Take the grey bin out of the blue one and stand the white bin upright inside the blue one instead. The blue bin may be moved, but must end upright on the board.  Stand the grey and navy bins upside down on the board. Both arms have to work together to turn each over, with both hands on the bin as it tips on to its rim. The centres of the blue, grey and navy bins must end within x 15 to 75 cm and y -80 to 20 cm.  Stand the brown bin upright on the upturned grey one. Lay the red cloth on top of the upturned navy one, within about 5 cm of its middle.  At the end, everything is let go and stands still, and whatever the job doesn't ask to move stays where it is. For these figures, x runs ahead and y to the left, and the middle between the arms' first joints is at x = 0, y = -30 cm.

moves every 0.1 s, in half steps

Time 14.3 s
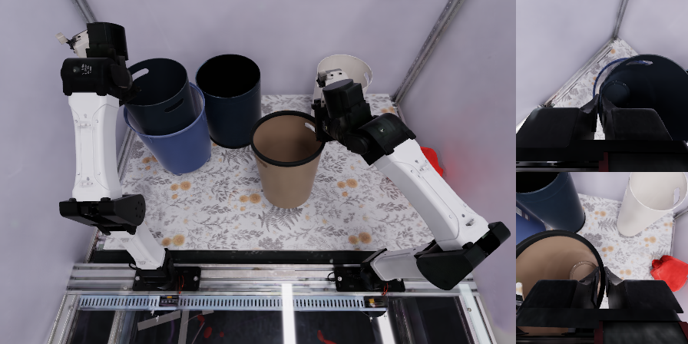C560 R540637366488560579598496518012 L406619377447559561574497567005

R559428515517510511490 L486364492548498509496
R560428516518510509490 L489368491548498509496
R562430517518508509490 L490366483550500510496
R572428520518510509490 L490362481552500510496
R560436518518510509490 L490376487548500509496
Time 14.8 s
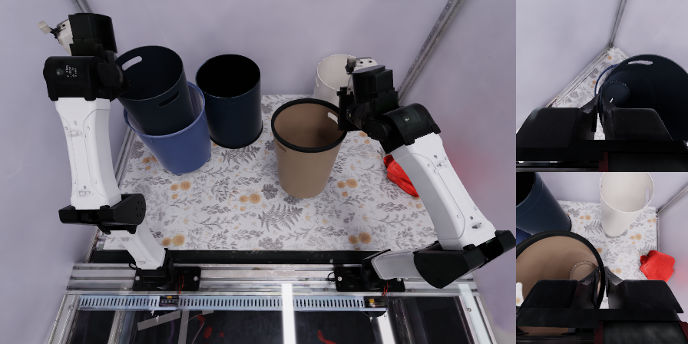C560 R554632370496560580600497507012 L406611374447554566575494565005

R557436519519510508490 L495362481555500507496
R556440523519508506490 L496354477560502507496
R569440528517510505490 L502352473560502507496
R558444528517510505490 L500356474558502506496
R557448530516510504490 L504348469563502504496
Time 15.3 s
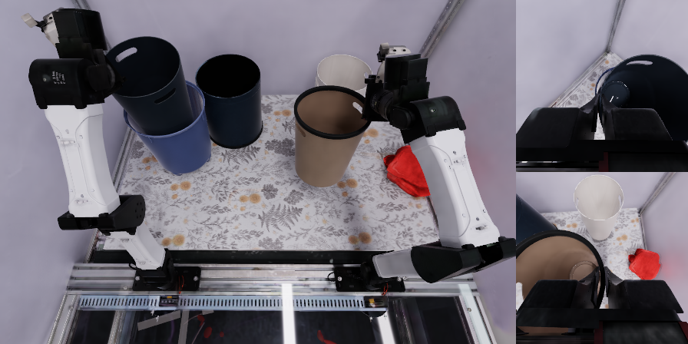C560 R570627373507558581600497493012 L407603370448547571577490563005

R555452529516508502490 L510352470563504504496
R569450532516512502490 L516356466563506504496
R557452530516510502490 L514362471561504503496
R559448530519510501490 L516358472562506501496
R560448533519508501490 L521354476565506498496
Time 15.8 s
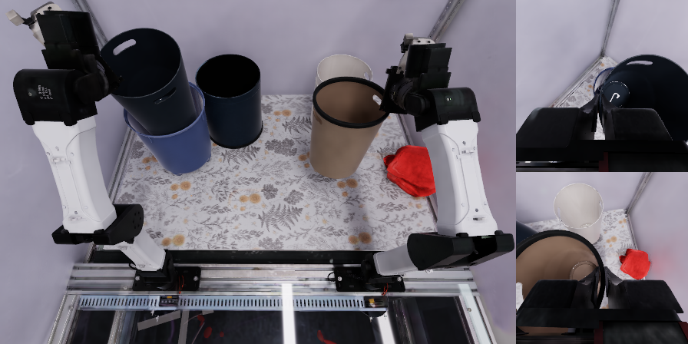C560 R582625377516558580599496483012 L410597365451542576580486559005

R572446536519512501490 L527352476567508499496
R559450530519508501490 L524364479564506498496
R559450530520510499490 L531364472562508495496
R561450531520508499490 L538364466561512493496
R571442537522512498490 L552366463562516491496
